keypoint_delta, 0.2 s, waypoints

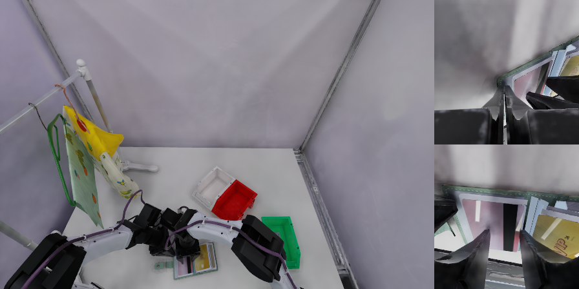R -89 872 215, -11 99 -4, 97 11 20, 32. L -150 878 237, 52 85 9, 84 -53 15, 0. Camera 893, 2 73 68, 100 -3 0

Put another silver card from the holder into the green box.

R506486502481492497471500495 L500502499500500498500500498
